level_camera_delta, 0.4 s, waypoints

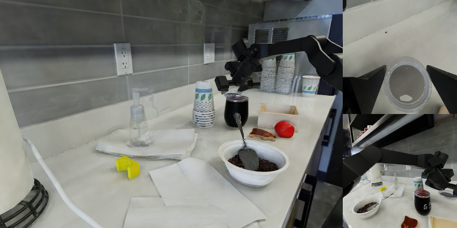R 257 195 881, -17 71 69, 97 -1 25, 74. Camera 302, -1 31 95, 100 3 0

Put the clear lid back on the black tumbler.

R495455425499513500494
